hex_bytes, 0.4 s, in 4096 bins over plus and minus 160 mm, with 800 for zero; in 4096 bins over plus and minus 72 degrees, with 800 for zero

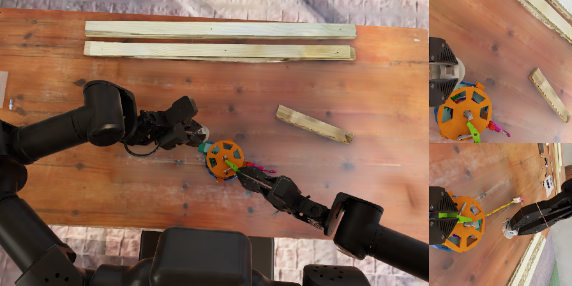R 81 1012 143, -70 54 46, 54 0 84, 8. L -46 986 258, 46 87 20, 40 -1 -92, 20. Camera 1122, 0 97 23, 100 0 0

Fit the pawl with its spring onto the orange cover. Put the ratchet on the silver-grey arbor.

7D281180E800800800FFF800800800800800800FFF
